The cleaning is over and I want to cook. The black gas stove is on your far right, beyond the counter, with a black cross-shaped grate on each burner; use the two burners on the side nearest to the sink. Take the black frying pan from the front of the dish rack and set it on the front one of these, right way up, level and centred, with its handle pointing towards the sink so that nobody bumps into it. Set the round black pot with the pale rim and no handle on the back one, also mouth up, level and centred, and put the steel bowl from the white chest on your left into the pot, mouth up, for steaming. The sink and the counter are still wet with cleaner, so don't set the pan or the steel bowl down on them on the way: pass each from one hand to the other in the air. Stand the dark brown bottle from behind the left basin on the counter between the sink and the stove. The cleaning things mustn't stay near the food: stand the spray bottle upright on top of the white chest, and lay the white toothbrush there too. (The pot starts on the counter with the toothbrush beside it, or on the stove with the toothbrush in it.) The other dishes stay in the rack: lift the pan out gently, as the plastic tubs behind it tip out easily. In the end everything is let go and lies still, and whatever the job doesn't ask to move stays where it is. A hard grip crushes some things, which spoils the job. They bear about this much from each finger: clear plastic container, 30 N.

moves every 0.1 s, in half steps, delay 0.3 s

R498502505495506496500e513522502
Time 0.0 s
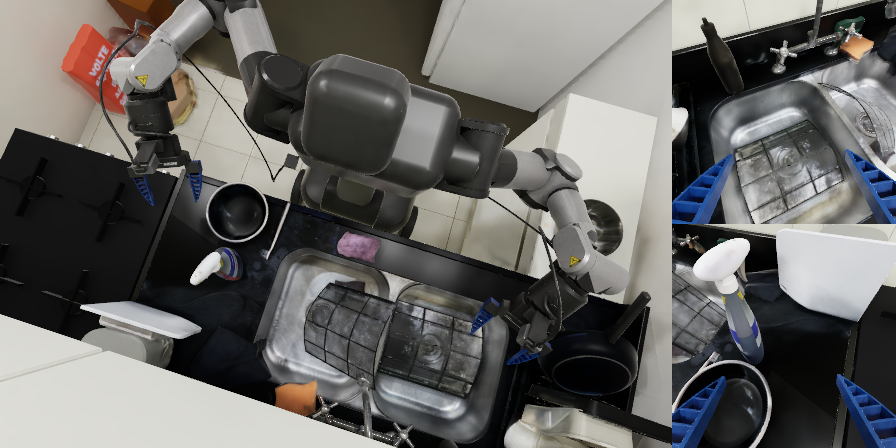C581 R402725299507558419400502493102e439690406 L592727214448558437422499563102e631721312

R499510510487514489500e536566503
R504514507485516485500e541578500
R506506499491508491500e521544497
R503500498
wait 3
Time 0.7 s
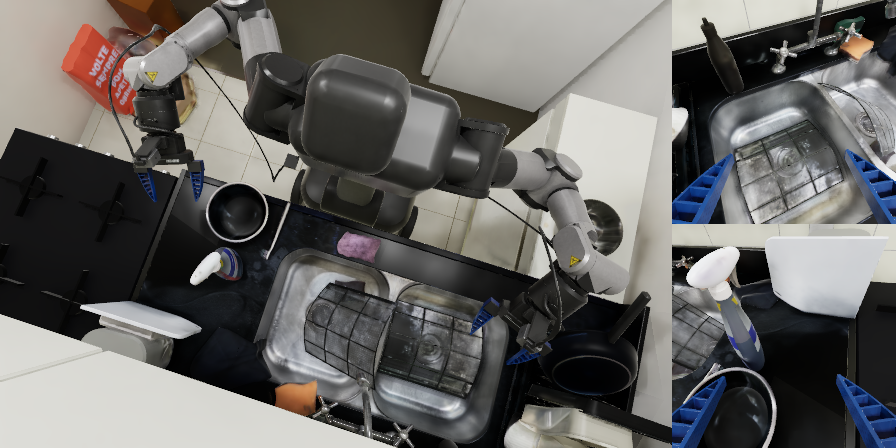C581 R402727301503552415400509501102e446701407 L592727214448558437422499563102e631721312

R501518513503504496500e513512502
R501562547508514486500e545534502
R514610579513524474500e581558501
R536636590515528466500e601568492
R554626573513524465500e595560486
R546582541507516476500e565540484
R521532513500506488500e527516492
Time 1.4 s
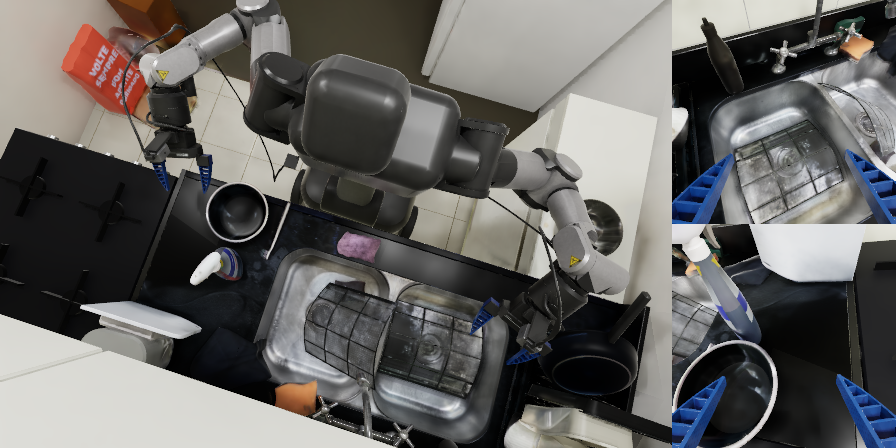C581 R404743313500559419403519514102e454707407 L592727214448558437422499563102e631721312

R504506503
hold
hold
hold
R500518479e494512494
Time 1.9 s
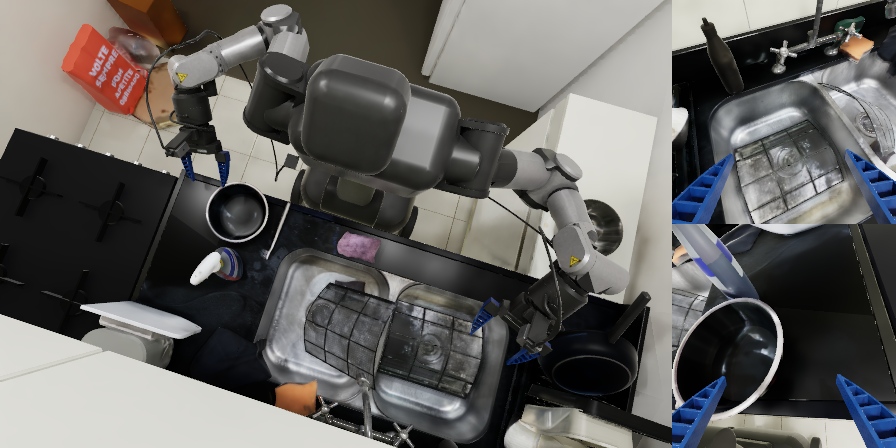C581 R410757321501562422408532524102e466716404 L592727214448558437422499563102e631721312

R501556436502502499500e480538477
R507576398e471558461
R517554403496496500500e475550464
R513518449496494500500e488522482
R505502488
hold
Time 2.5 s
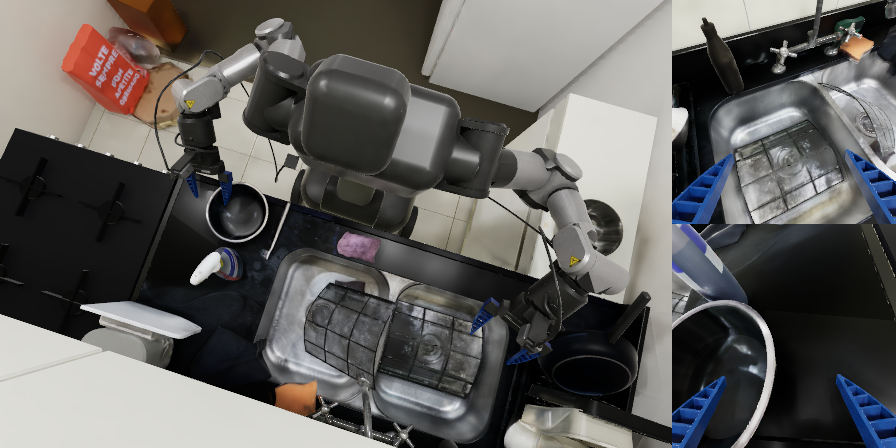C581 R411770306501563422408532525102e463722400 L592727214448558437422499563102e631721312

hold
hold
R500500500500502500460
R500500500500500500460
R500500500500500500460
R498500501500500500460
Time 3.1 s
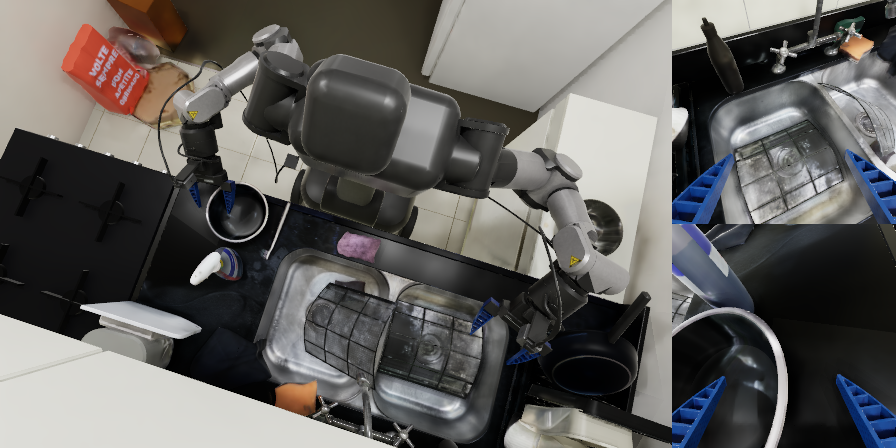C581 R411770304502562422408532523095e462724398 L592727214448558437422499563102e631721312

R498500501500500500460
R500500500500500500460
R500500500500500500476
R500500500500500500492
R500500500500500500492
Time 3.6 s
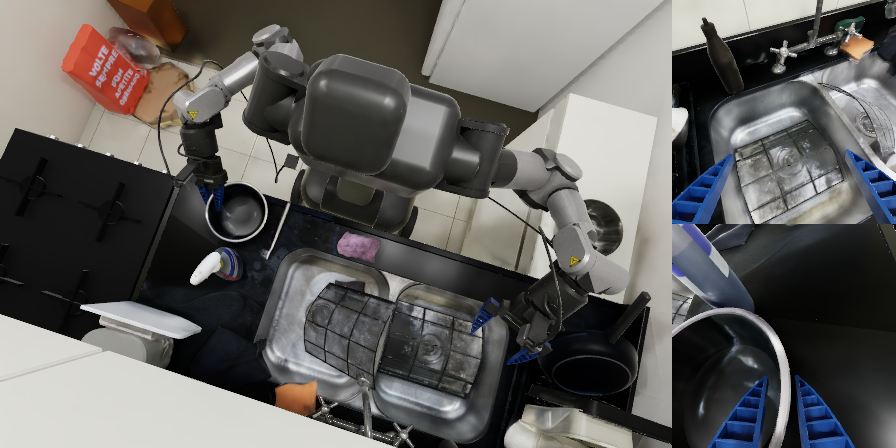C581 R411770304502562421408532523017e462724398 L592727214448558437422499563102e631721312

R500500500500500500492
R498476505
R499450510
R498438513
R497438511e485458527
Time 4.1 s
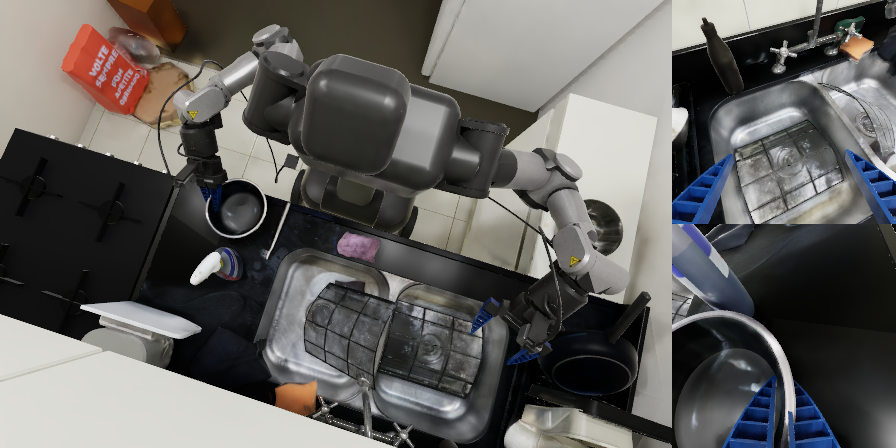C581 R411768304502562421409533524008e461723399 L592727214448558437422499563102e631721312

R498462505e490468519
R499488503
hold
R502496499
R502496499
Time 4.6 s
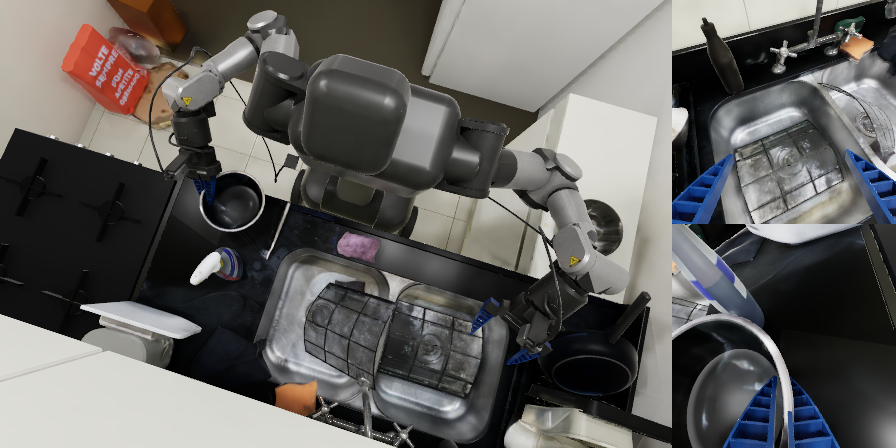C581 R411758307502562422408532524008e459717403 L592727214448558437422499563102e631721312

R501496497
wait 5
R489500504500504500492
R477498508502508499492
R470500512503510501492
R470500512503510501492
R475500512503508498492
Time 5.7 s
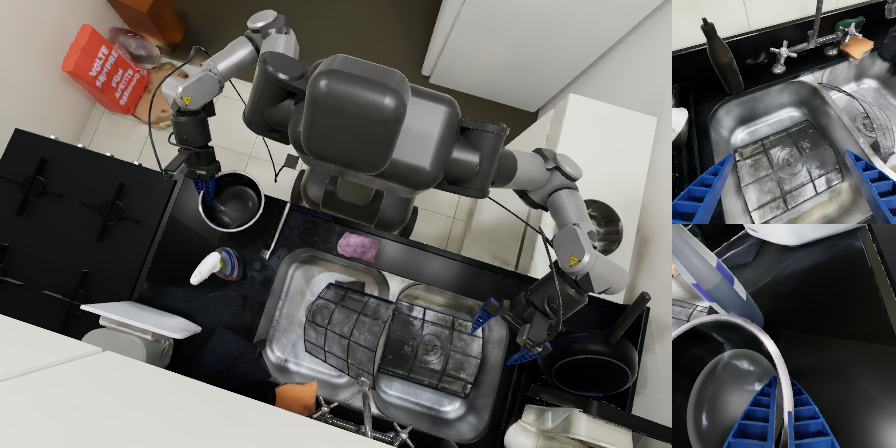C581 R409757307500562422409533526008e459717403 L592727214448558437422499563102e631721312

R472500511503508501492
R470502512503510501492
R470500512502510499492
R470500512502510499492
R472500511503508501492
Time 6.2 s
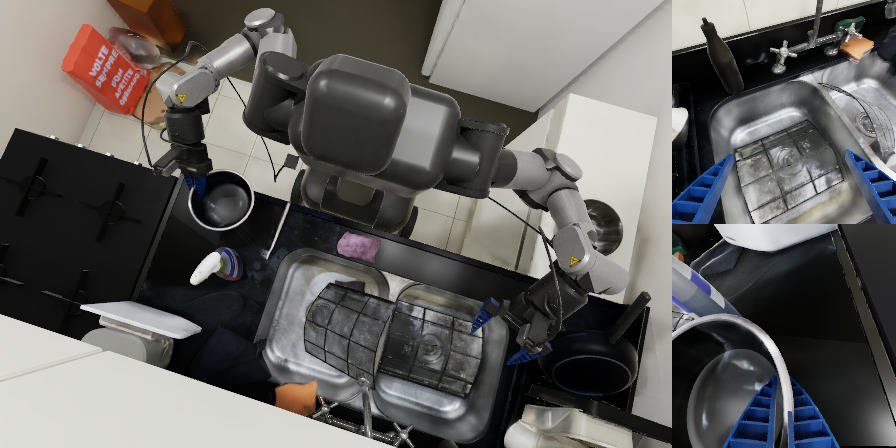C581 R403757309494564423411532533008e457716403 L592727214448558437422499563102e631721312

R473500508503508501492
R470500508502510499492
R468498509502510499492
R468498509503510501492
R473498506501508502492
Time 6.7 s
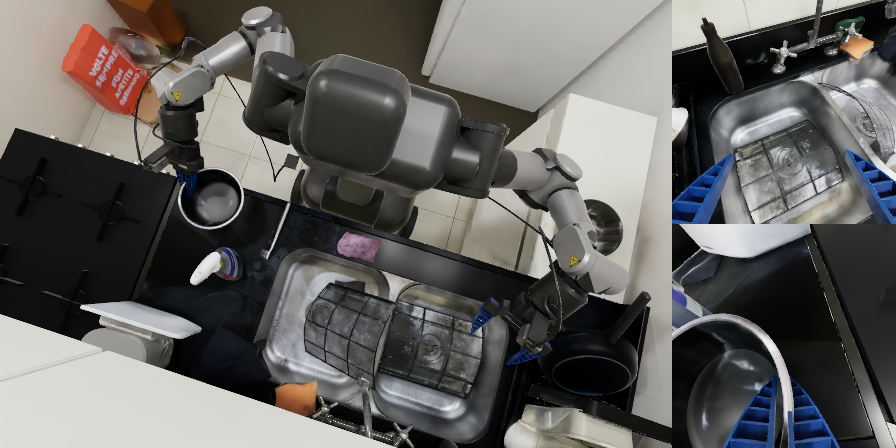C581 R395757312488565425415532541008e455715403 L592727214448558437422499563102e631721312

R474500503500506500492
R470500503502508499492
R465498503503510501492
R467498502501508502492
R476500502501506502492
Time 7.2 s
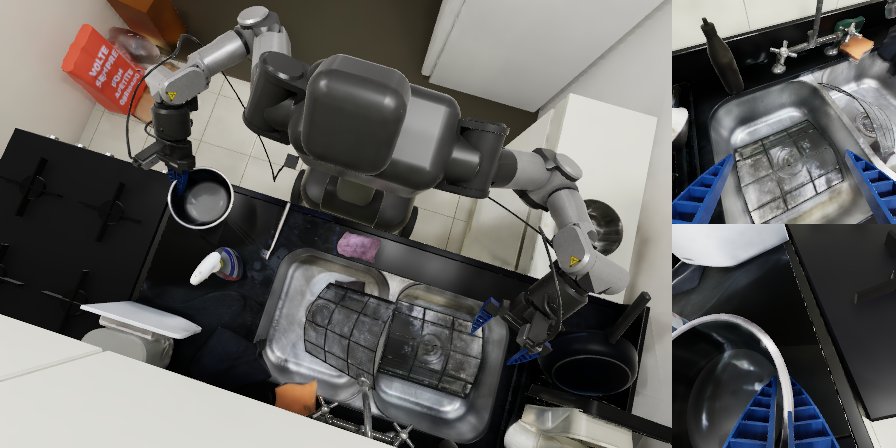C581 R389756313484566427418532547008e453714403 L592727214448558437422499563102e631721312

R475500500500508500492
R471498498500508500492
R468498495500508500492
R468500495500508500492
R474500499501506502492
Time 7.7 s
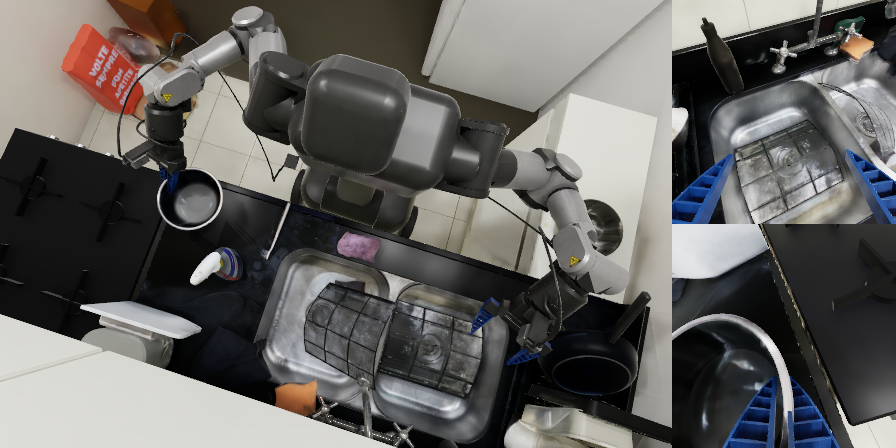C581 R382756314478567429422531554008e449714402 L592727214448558437422499563102e631721312

R476502495501506502492
R473502492500506500492
R472500491500506500492
R470500492500508500492
R475500491
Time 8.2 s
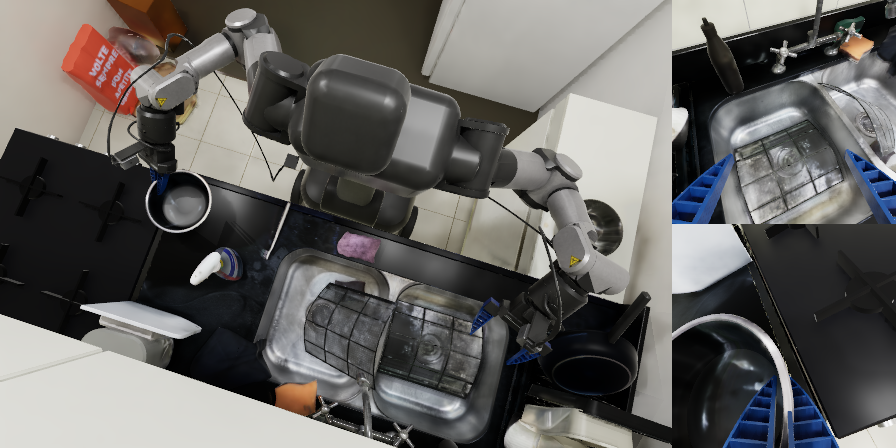C581 R376756313473567431425531559008e445714401 L592727214448558437422499563102e631721312

R475502491500506500492
R472502491500506500492
R473500488500506500492
R471500489500508500492
R475500489
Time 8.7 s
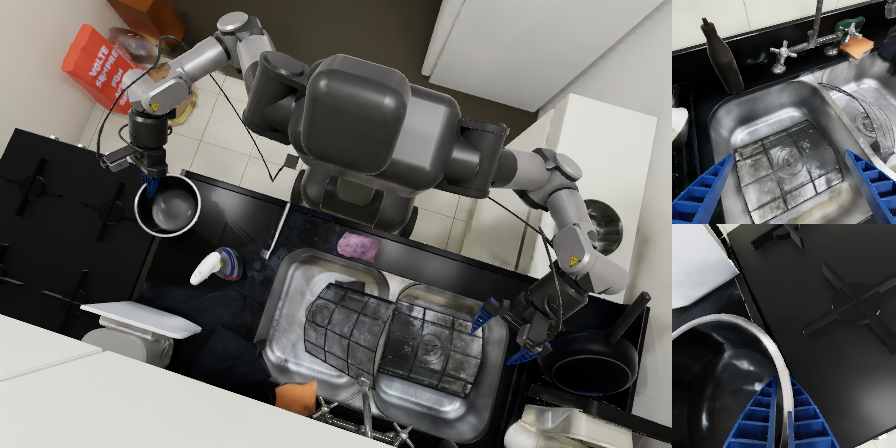C581 R368756311470567433429531563008e440714399 L592727214448558437422499563102e631721312

R474502490500504500492
R471502489500506500492
R470500487500508500492
R471500489500508500492
R474500490
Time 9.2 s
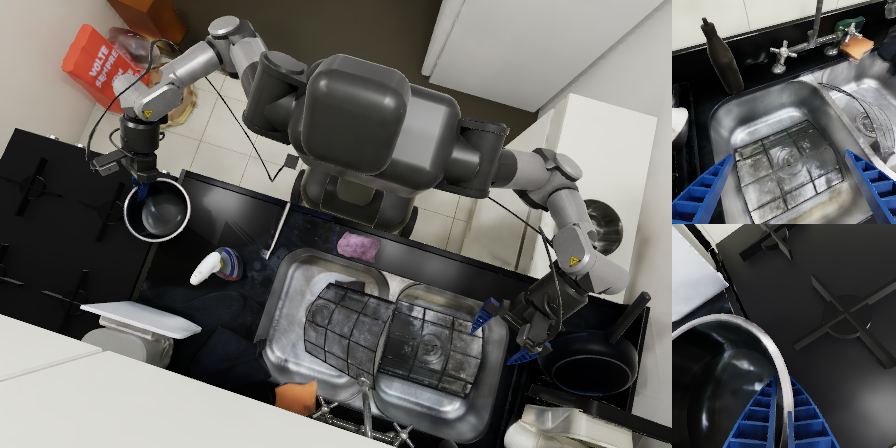C581 R362756309466568434432531567008e435714396 L592727214448558437422499563102e631721312

R474500490501506502492
R471500489501506502492
R472500486498506501492
R471500489498508501492
R475500489
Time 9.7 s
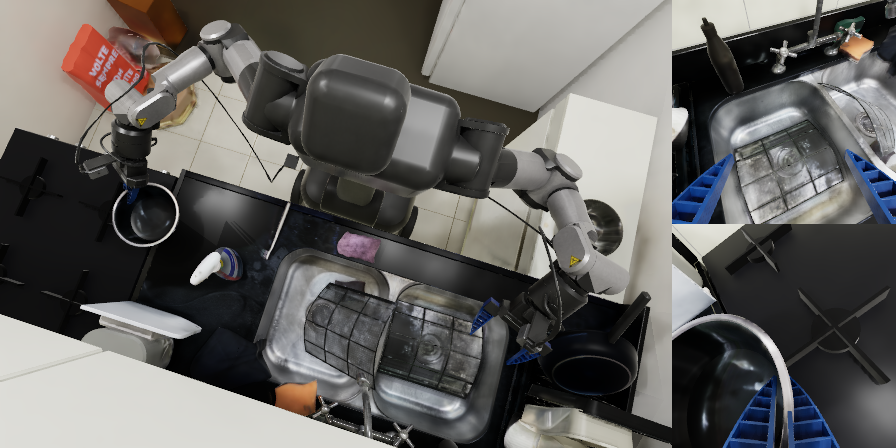C581 R355756306462568437437531571008e431714393 L592727214448558437422499563102e631721312

R474500490500504500492
R471500489500506500492
R471500489501508502492
R470500487501506502492
R473498488500504500492
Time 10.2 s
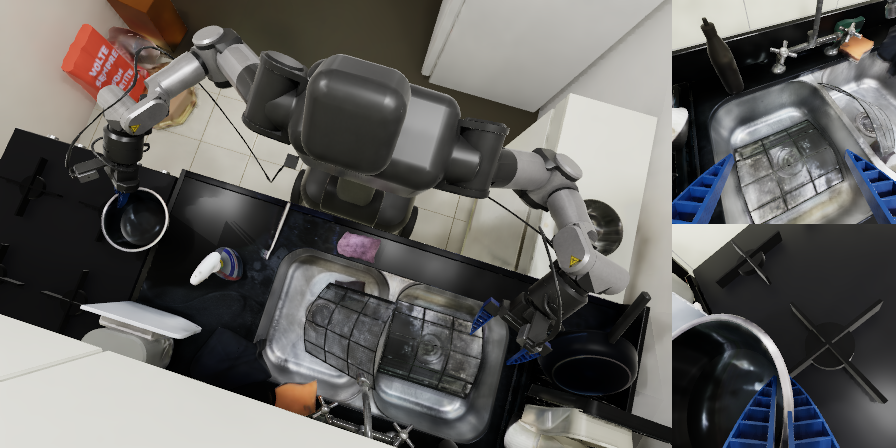C581 R349756304459568439440531574008e426714390 L592727214448558437422499563102e631721312

R474498490500506500492
R472500491500508500492
R471500489500506500492
R470498487499506503492
R473498488499506503492
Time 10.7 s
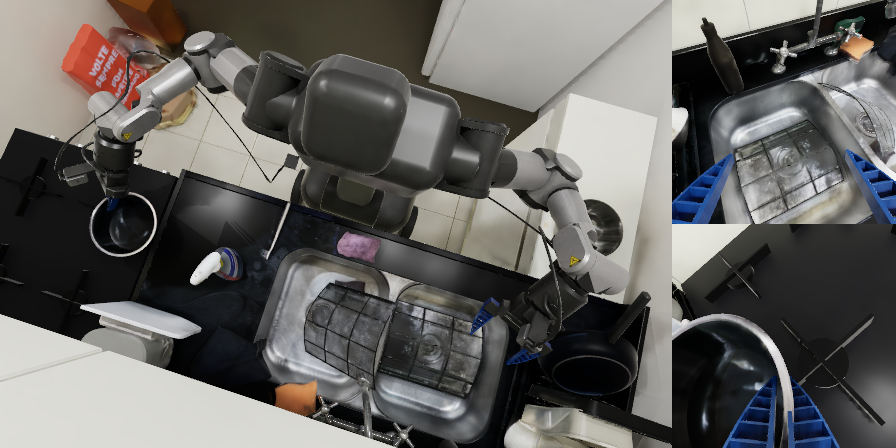C581 R341756301455568442446531578008e421714385 L592727214448558437422499563102e631721312

R475500489500506500492
R474498490500506500492
R474498490500506500492
R476500490
R479498491501504502492
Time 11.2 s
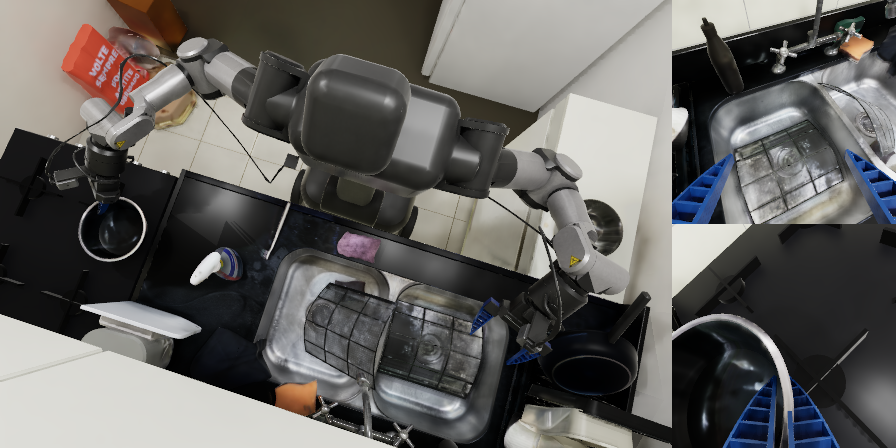C581 R335756299452568444450531581008e418714381 L592727214448558437422499563102e631721312

R482498492
R484498493498502501492
R485500494498504501492
R485500494
R487498493500502500492
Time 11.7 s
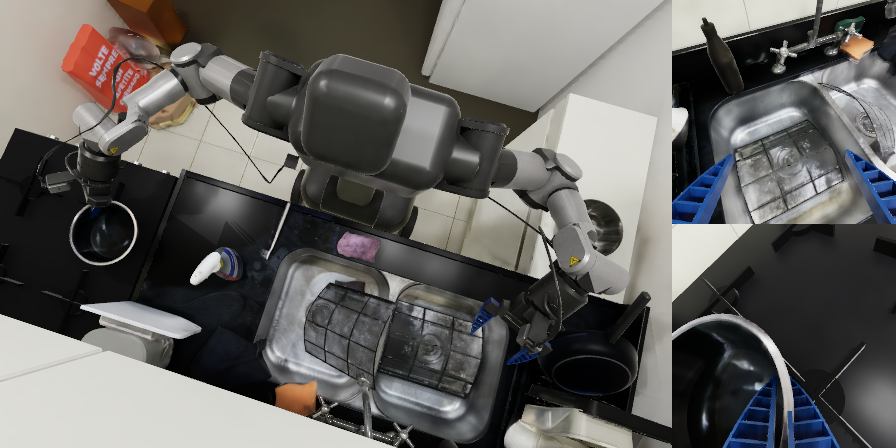C581 R330756297450568446453531583008e415713378 L592727214448558437422499563102e631721312

R488496495
R488498495501502502492
R488500495
R491500496500502500492
R491498496
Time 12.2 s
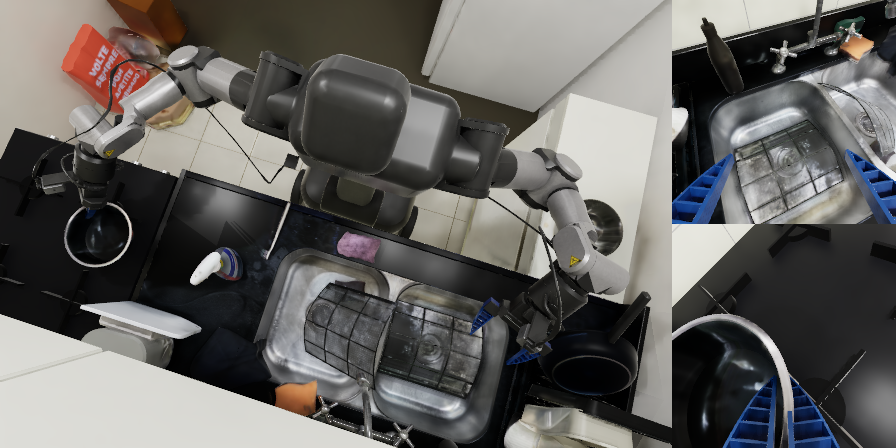C581 R327756296449568447455531584008e414713375 L592727214448558437422499563102e631721312

R491498496500502500492
R491498496
R491498496501502502492
R491498496
R491498496
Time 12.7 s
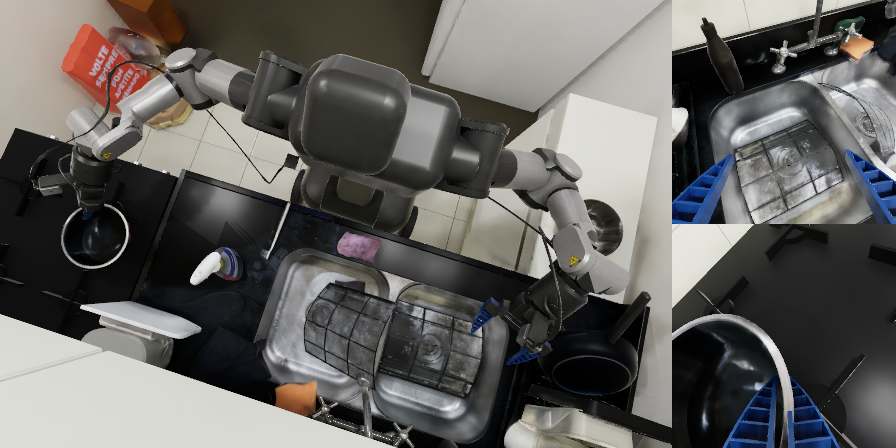C581 R326756295448568448456531584008e412713374 L592727214448558437422499563102e631721312

R489498497500502500492
R491498496
R491498496501502502492
R494500497
R496498497
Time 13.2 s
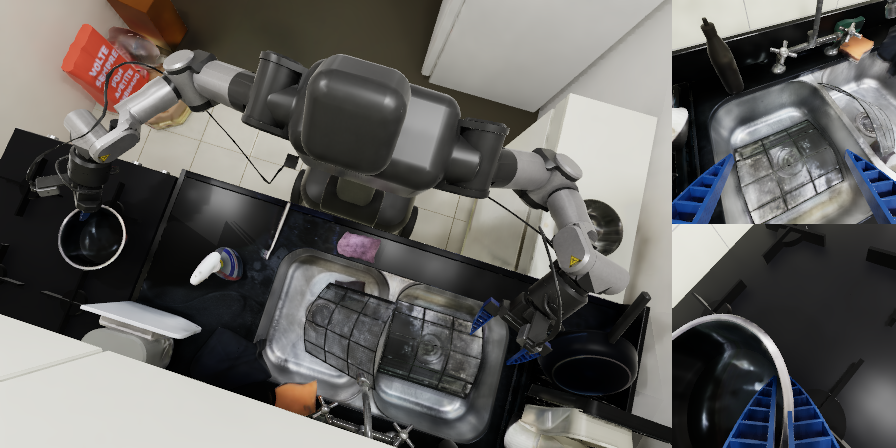C581 R324756295447568449457531585008e412712372 L592727214448558437422499563102e631721312

R497498499
R496498500
R496498500
R497498499
hold
hold
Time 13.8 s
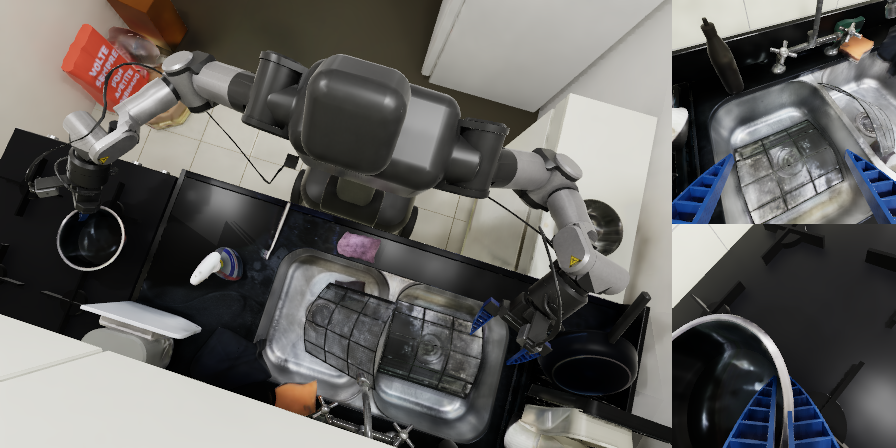C581 R323756295447568449458530585008e411712372 L592727214448558437422499563102e631721312

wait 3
R494500490498504501492
R490502478498506501492
R491504471498504501492
R489504472498504501492
R488504475498506501492
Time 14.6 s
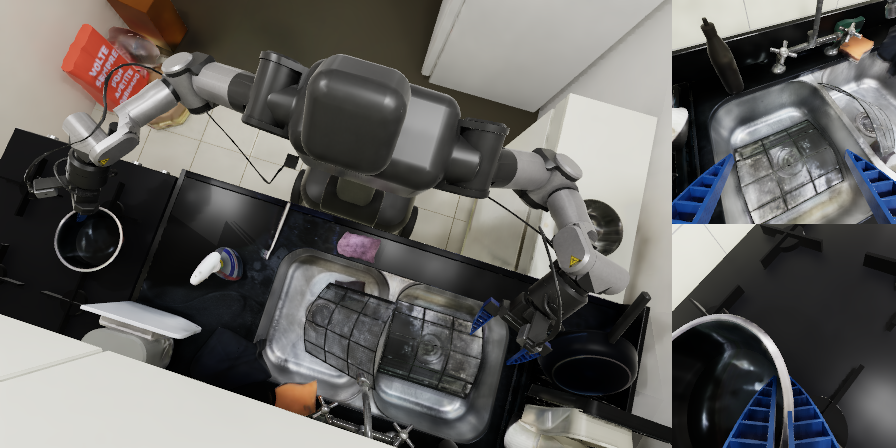C581 R322756293445567450459530586008e411712370 L592727214448558437422499563102e631721312

R493502483
R495502482498504501492
R488502479498506501492
R489504472498506501492
R489504472
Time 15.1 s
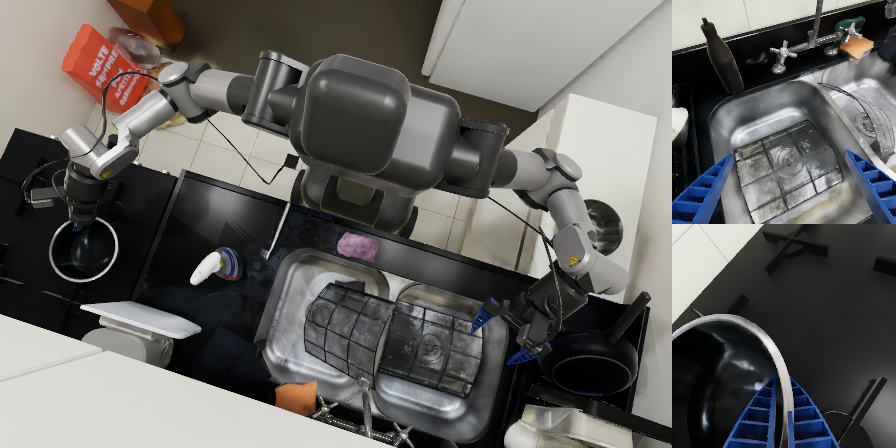C581 R319756287442566452463531588008e409714364 L592727214448558437422499563102e631721312

R491504471498504501492
R493502483
R495504482497504499492
R491506480497506499492
R490506474498506501492
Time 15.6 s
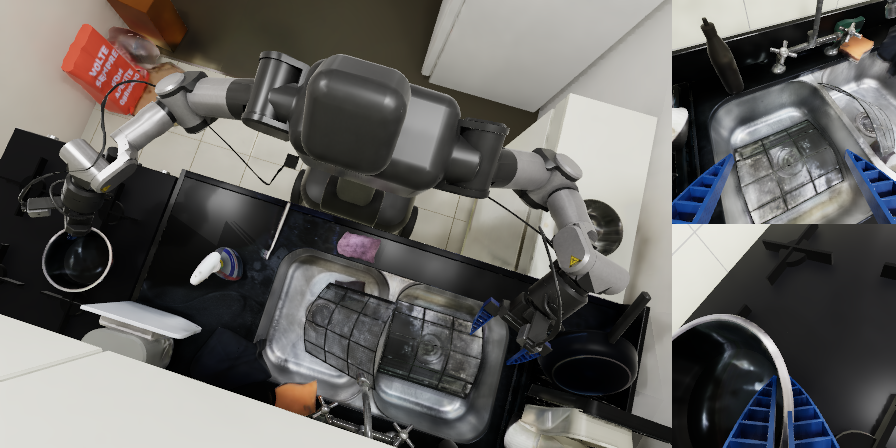C581 R316757281439564454466531589008e407714358 L592727214448558437422499563102e631721312

R489506472498506501492
R491506471498506501492
R495504482
R496504481497502499492
R491508480498504501492
